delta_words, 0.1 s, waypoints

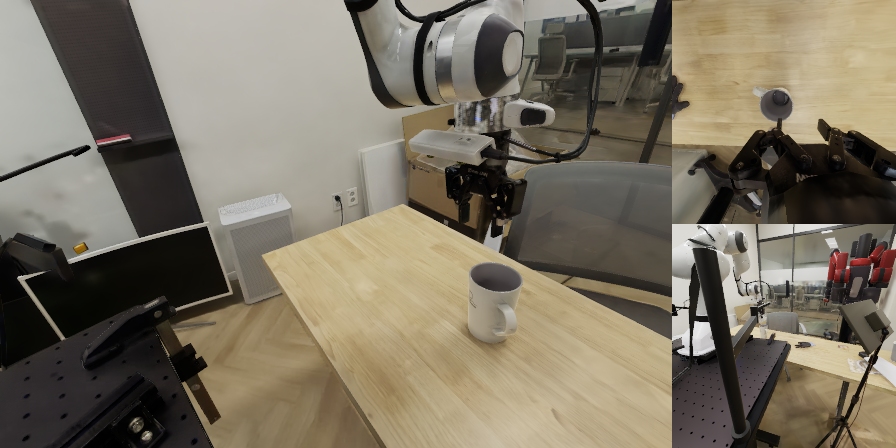R 220 303 505, 3 100 -6, -46 6 89, 63. Camera 502, -5 47 88, 99 11 0

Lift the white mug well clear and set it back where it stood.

R left 8 up 28 near 10 tipaway 0 open 21
